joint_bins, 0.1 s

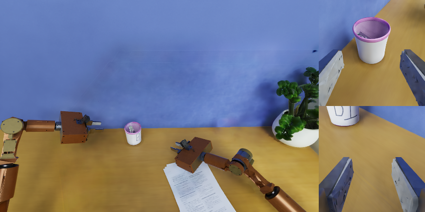R joints 137 -72 -114 -95 37 43 -4, 671 -81 79, 64 65 -41, 73 -68 4, 29. L joints 39 91 -105 -103 -47 89 37, 699 272 180, 45 -77 -46, -86 -51 1, 42. Base. Camera 208 1 677, 80 0 -61, 0 -100 1

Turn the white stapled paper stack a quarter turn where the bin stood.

118 145 124 112 146 130 121 83 128 128 128 128 128 128 128 125 128 128 128
